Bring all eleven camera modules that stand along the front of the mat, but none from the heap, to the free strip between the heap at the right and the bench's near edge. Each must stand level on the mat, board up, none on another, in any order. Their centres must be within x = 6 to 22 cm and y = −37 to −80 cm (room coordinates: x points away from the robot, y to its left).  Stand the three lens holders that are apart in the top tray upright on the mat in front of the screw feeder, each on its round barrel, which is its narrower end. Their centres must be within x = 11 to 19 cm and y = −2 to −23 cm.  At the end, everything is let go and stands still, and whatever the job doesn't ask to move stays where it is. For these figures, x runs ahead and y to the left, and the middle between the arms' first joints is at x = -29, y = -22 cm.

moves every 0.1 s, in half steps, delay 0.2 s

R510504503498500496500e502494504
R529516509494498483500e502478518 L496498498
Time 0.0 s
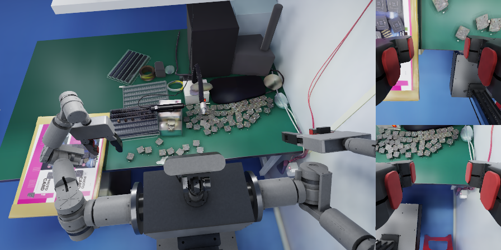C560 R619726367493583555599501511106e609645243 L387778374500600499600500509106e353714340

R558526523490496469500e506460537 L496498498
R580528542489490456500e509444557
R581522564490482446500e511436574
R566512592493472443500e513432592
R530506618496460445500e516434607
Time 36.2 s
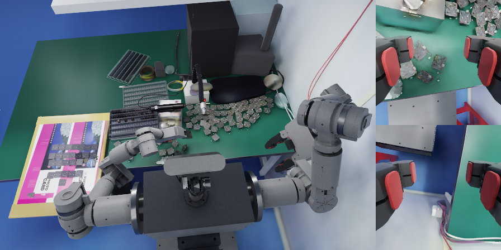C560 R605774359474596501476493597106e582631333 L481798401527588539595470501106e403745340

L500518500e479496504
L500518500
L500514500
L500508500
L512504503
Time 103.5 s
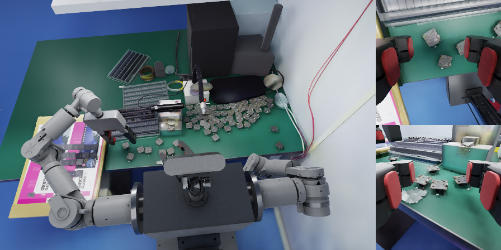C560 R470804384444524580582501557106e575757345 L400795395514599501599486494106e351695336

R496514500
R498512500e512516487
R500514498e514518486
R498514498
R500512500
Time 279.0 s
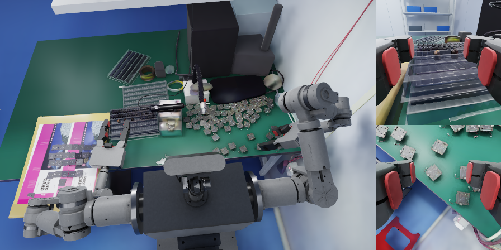C560 R609791393470590530571500570106e584655361 L386795426507501600600504493106e340741294

L500500500
hold
hold
hold
L500494500500500500460
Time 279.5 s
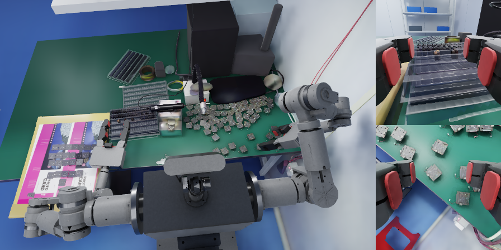C560 R609791393470590530571500570106e584655361 L386795426507501600600504493106e340740295

L500486500498502502460
L497486508498502502480
L494490515500500500483
L497496522500500498515
L497500524
L498506520500500500508
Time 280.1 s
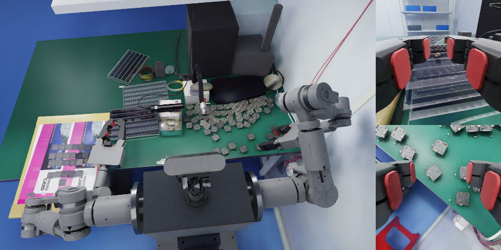C560 R609791393470590530571500570106e584655361 L385794428508503600600505492032e339739295

L498510516500500500506
L501512510
L499514506
L500512504500500500511
L502508500
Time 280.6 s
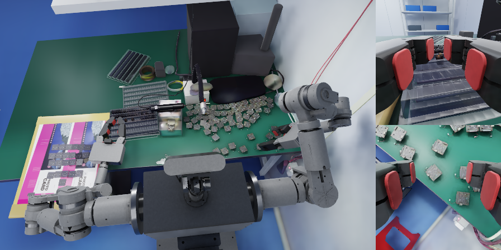C560 R609791393470590530571500570106e584655361 L384795432507502600600504493045e341740297

L499500508500500500462
L500496516500500500465
L498494518
L498494516
L499486510
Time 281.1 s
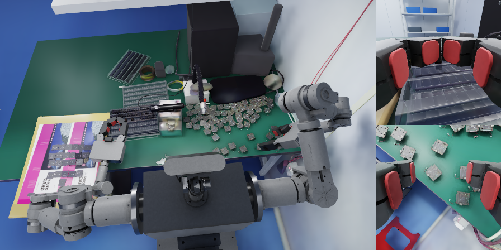C560 R609791393470590530571500570106e584655361 L385795435507501600600504493001e341740299

L499476506
L498470502
L500464500
L500462496
L499462492
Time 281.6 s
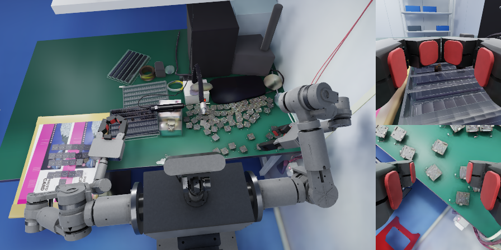C560 R609791393470590530571500570106e584655361 L385789436507503600600505493001e339737298

L501478494
L500494498
hold
hold
hold
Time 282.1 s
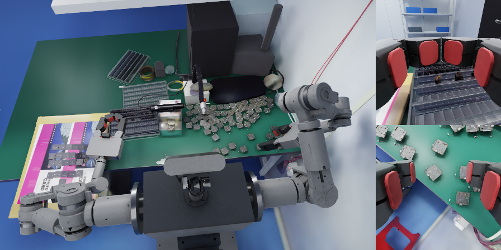C560 R609791393470590530571500570106e584655361 L384784435507502600600505493001e337734296

L500500498500500500540
L500502496500500500540
L500502496500500500540
L500502496500500500540
L500502496500500500540
L498500496500500500532
L499500494500500500527
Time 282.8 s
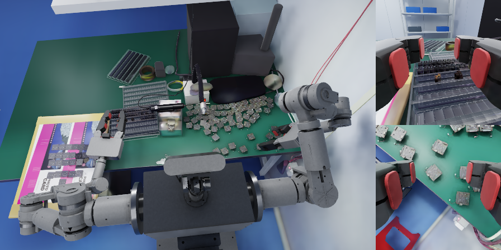C560 R609791393470590530571500570106e584655361 L385785435507503600600505493086e337734296

L501502494500500500507
L500502496
L500500496
L500500496
L500502496
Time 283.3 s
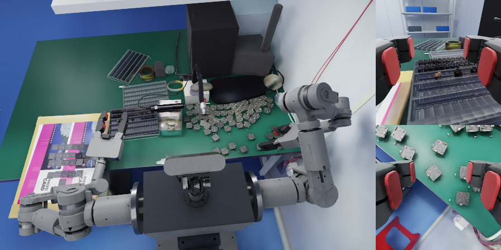C560 R609791393470590530571500570106e584655361 L385785434507503600600505493106e337734295

L499502494
L499500494
L500500496
L500500496
L500502496
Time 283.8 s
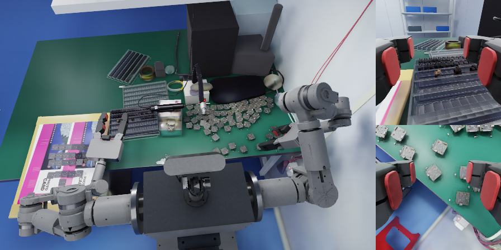C560 R609791393470590530571500570106e584655361 L385786433507503600600505493106e337734295

L500502496
L501500494e501506488
L501500494e502506486
L500502496
L500504496
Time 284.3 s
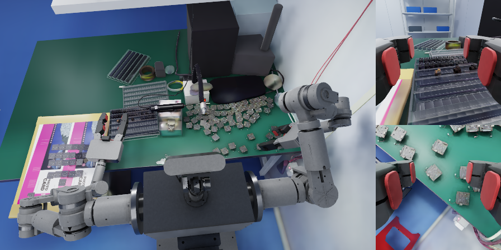C560 R609791393470590530571500570106e584655361 L384786431507503600600504493106e337735293

L501502494
L501500494
L498502496
L498502496
L500500496
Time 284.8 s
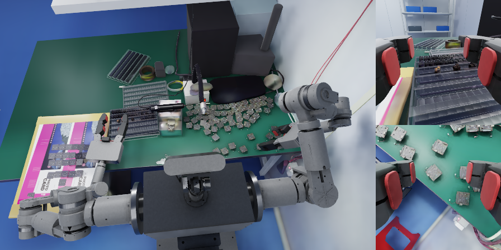C560 R609791393470590530571500570106e584655361 L385787430507503600600505493106e337735292

L500500496
L501502494
L501502494
L500502496
L498500496
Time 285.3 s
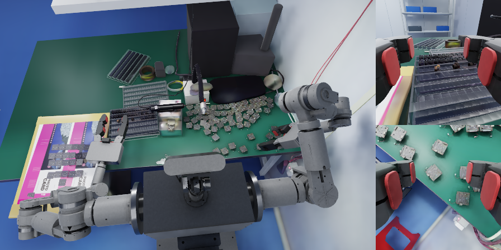C560 R609791393470590530571500570106e584655361 L385787429507503600600505493106e337735292

L498500496
L500500496
L501500494
L501502494
L500502496
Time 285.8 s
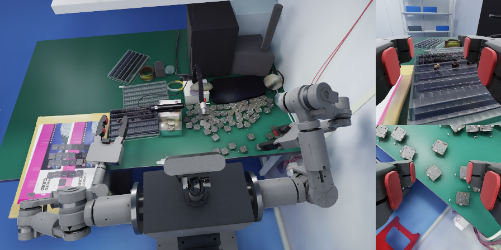C560 R609791393470590530571500570106e584655361 L385788428507503600600505493106e337736292

L500500496
L498500496
L498502496e501506488
L500502496e501506488
L501502494
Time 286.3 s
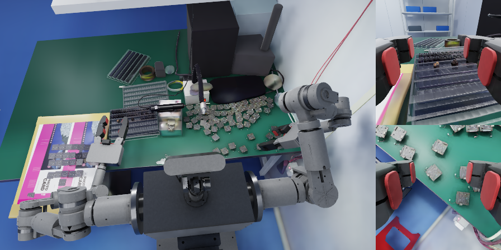C560 R609791393470590530571500570106e584655361 L385788427507503600600504493106e337736291

L501502494
hold
L500502498
L500504500
L500504500
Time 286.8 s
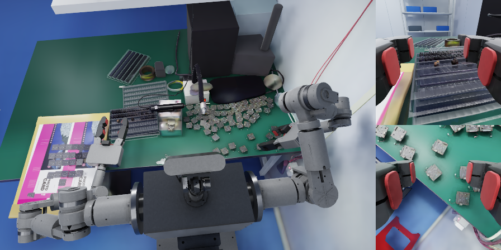C560 R609791393470590530571500570106e584655361 L385789426507503600600505493106e337736290

L500504498
L500504500
hold
L500504500
L500504500
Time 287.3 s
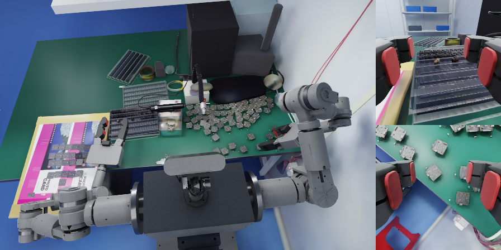C560 R609791393470590530571500570106e584655361 L385790426507503600600505493106e337737290

L500504498
L500504498
L500504500
L500504500
L500504500
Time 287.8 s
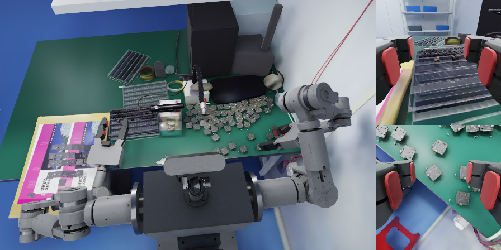C560 R609791393470590530571500570106e584655361 L385791426507503600600505493106e338738290

L500504500
hold
hold
L500502500
L500504500
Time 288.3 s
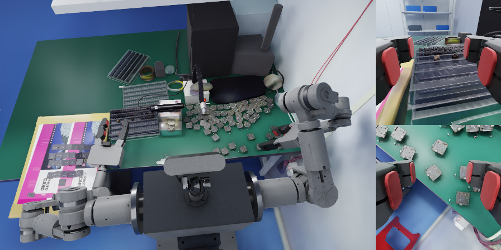C560 R609791393470590530571500570106e584655361 L385792426507503600600505493106e338738290

L500506500
L500504500
L500504500
L500504500
L500506500
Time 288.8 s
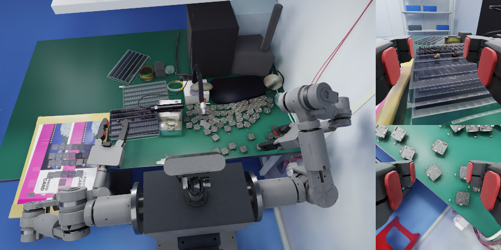C560 R609791393470590530571500570106e584655361 L385793426507503600600505493106e339739291

L500506500
L500506500
L500504500
L500504500
L500504500
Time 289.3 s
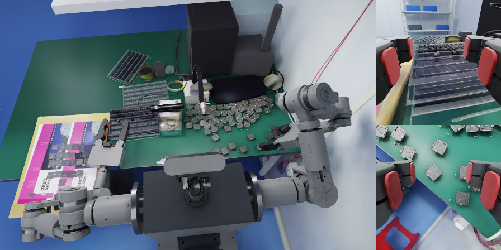C560 R609791393470590530571500570106e584655361 L385794426507503600600505493106e339740291

L500506500
L500506500
L500504500
L500504500
L500504500
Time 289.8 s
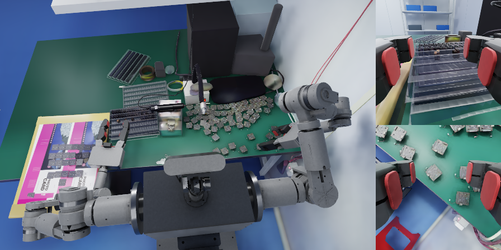C560 R609791393470590530571500570106e584655361 L385795426507503600600504493106e340740291

L502504500
L500506498
L500500500
L500500500
hold
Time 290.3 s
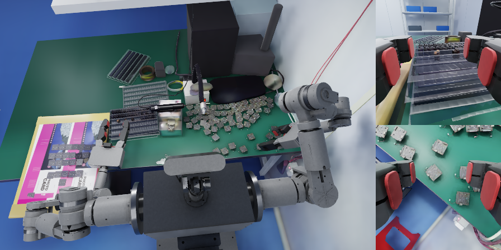C560 R609791393470590530571500570106e584655361 L385795426507502600600504493106e340741291

hold
L504496500500500500460
L508488501500500502460
L503488508500500502481
L498488516500500500482
L495494522500500498511
L495500524
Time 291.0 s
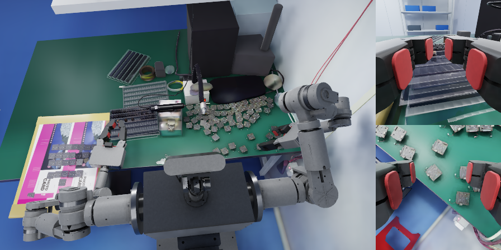C560 R609791393470590530571500570106e584655361 L386794427508503600600505492046e340741292

L498506520500500500507
L498510518500500500506
L499514512
L499514506
L502510502500500500507
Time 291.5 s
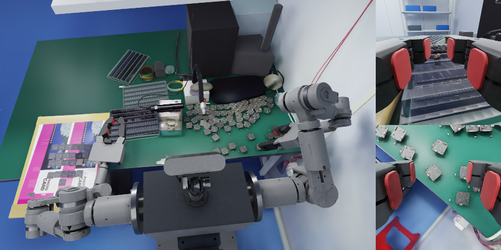C560 R609791393470590530571500570106e584655361 L385795432507503600600505493032e341741294

L502506500
L498504504500500500460
L499502508500500502466
L498502514
L498504518
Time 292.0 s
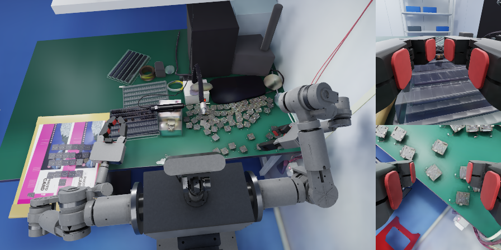C560 R609791393470590530571500570106e584655361 L384795434507501600600505493003e342742295

L498502516
L500500500500500500500
L500500500500500500498
L497510508
L497502506
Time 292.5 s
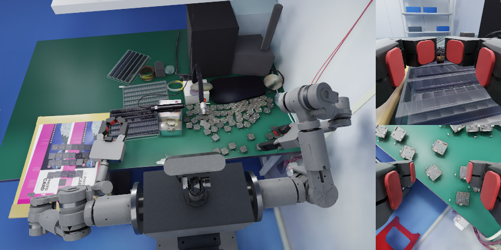C560 R609791393470590530571500570106e584655361 L384795435507501600600506493002e342742296

L500502502
L502504502
hold
hold
L500502504
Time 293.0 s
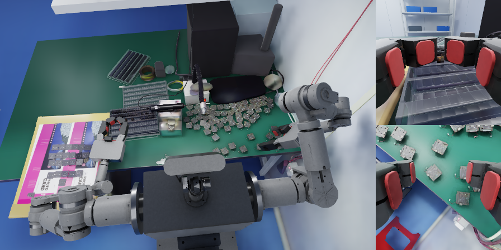C560 R609791393470590530571500570106e584655361 L384795436507501600600505493002e342742296

L497500506
L500496504
L500492504
L500482502
L500474500
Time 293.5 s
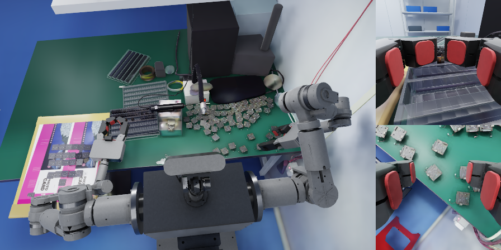C560 R609791393470590530571500570106e584655361 L384795436507502600600505493002e341741296

L500468500
L498466500
L498466496
L499464494
L498480496
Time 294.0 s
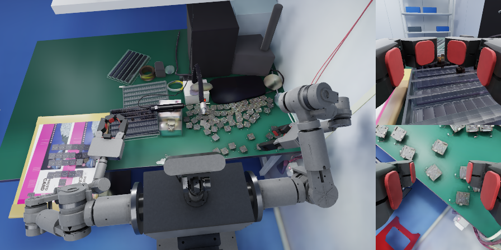C560 R609791393470590530571500570106e584655361 L385787436507502600600505493002e339738295

L498496500
hold
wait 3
L507500491
L514500482
L512500485
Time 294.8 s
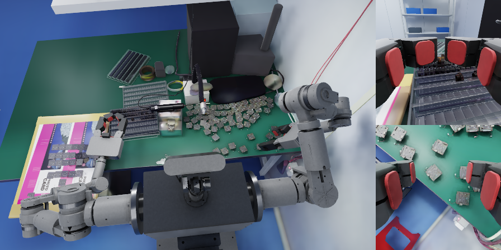C560 R609791393470590530571500570106e584655361 L385784435507502600600505493002e337736293

L510500483
L512500479
L515500478498500502499
L517498478
L512498483
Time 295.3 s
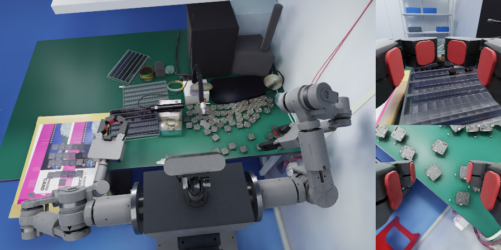C560 R609791393470590530571500570106e584655361 L389784430507503600600505492002e337737292

L510500483
L514500480
L517500478
L515500478e504512480
L515500478e505512478
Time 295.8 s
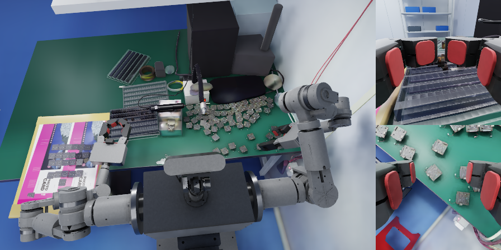C560 R609791393470590530571500570106e584655361 L392784425507503600600506493002e338737290

L510500485
L510500485
L512498481
L517498478
L517500478
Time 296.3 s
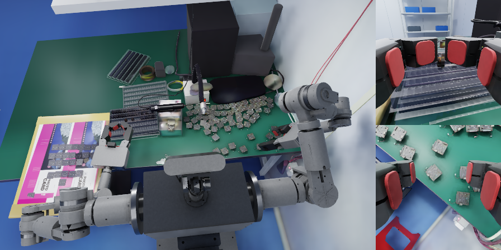C560 R609791393470590530571500570106e584655361 L395785420507503600600506493002e338739287

L515500478
L508498487
L510498487e504510480
L514500480e507512477
L517502476
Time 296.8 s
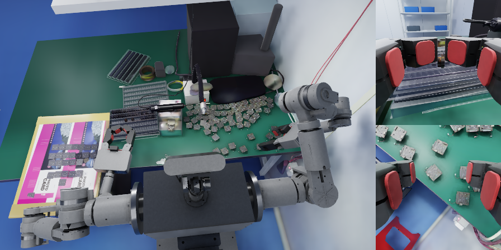C560 R609791393470590530571500570106e584655361 L398784415506503600600506493002e340741285

L517500478
L517500478
L510500485
L508500485
L512500481e507510477
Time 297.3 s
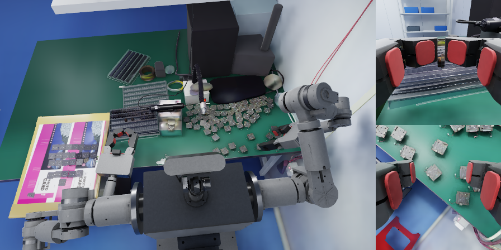C560 R609791393470590530571500570106e584655361 L403785409507504600600506493002e341744281

L517502478e509512473
L517504476
L515502478
L510500487
L510504487
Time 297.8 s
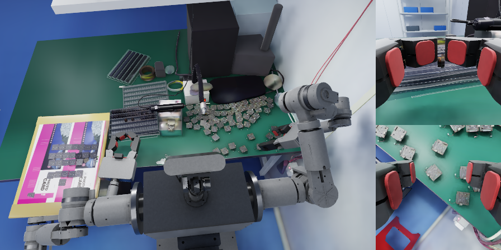C560 R609791393470590530571500570106e584655361 L407785404507503600600506493002e343747277

L512508481
L514510480e511512475
L514510480e513512473
L515510478
L510506487
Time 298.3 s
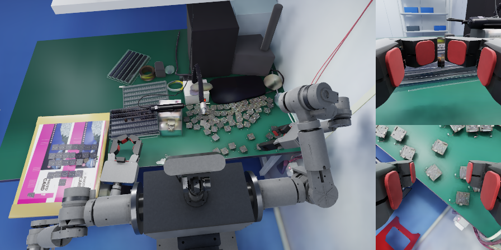C560 R609791393470590530571500570106e584655361 L410787399507503600600506493002e346749274

L507508489
L510514485
L512518483
L512518483500500502499e514510482
L512516483e514510480
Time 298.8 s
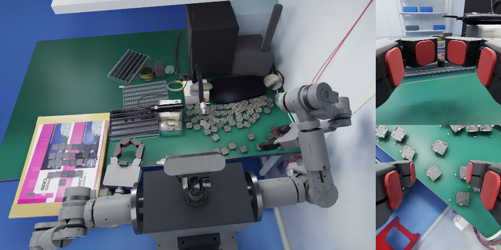C560 R609791393470590530571500570106e584655361 L414791395507503600600506493002e349752272

L507510489
L505512491
L507518489
L510522487
L510522485
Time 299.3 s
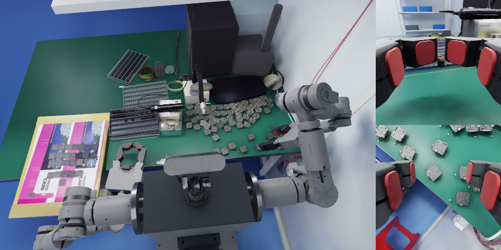C560 R609791393470590530571500570106e584655361 L416795392507504600599507493002e352754269

L510520487
L505512493
L500514496
L500522498
L502526498
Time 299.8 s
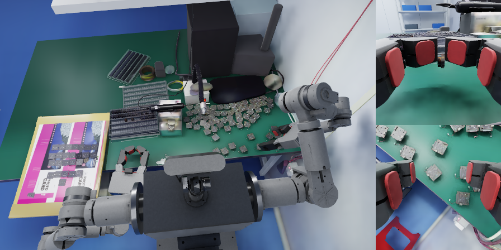C560 R609791393470590530571500570106e584655361 L418800389507504600599507493002e355757269

L500522498
L500520500
L500520502
L500516500
L500508500
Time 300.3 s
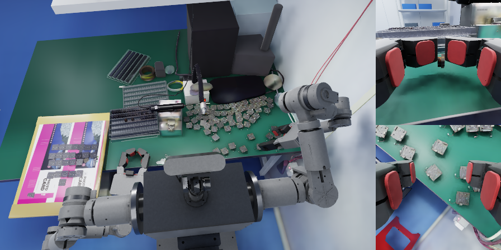C560 R609791393470590530571500570106e584655361 L418807389507504600599507492002e358759269

L498504500
L498504500
L500506500
L500502498500500500540
L498500496500500500540
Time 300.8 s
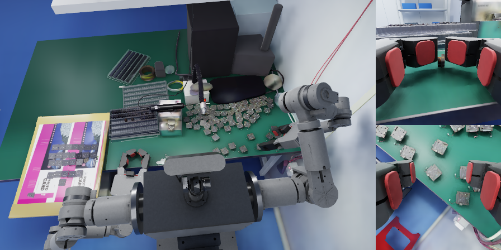C560 R609791393470590530571500570106e584655361 L418809388507504600599507493002e359760270

L499498492500500500540
L499496492502500500540
L499494492502500500540
L499488494500500500530
L498470498500500500517
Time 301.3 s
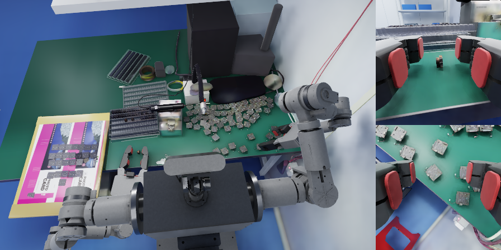C560 R609791393470590530571500570106e584655361 L418808387507503600599507492090e359760269

L500450500
L500468500
L500494500
hold
hold
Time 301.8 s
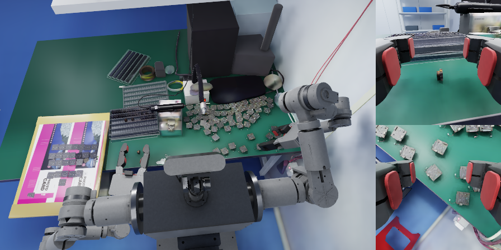C560 R609791393470590530571500570106e584655361 L418800387507502600599507493106e356758268

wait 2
L504494502500502498500e496498504
L517480512506506497500e496500514
L533460524513510495500e498504530
L551436532519516492500e499504544
L566418536523520491500e497504558
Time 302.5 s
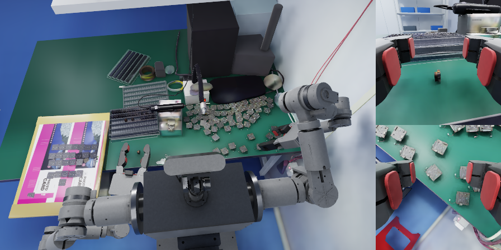C560 R609791393470590530571500570106e584655361 L421798389511499599599506489106e355758272

L578404537527526489500e498502570
L587394532531530490500e497496580
L596384521533536492500e498488588
L602382510533540494500e495478594
L603386496533544496500e497470598
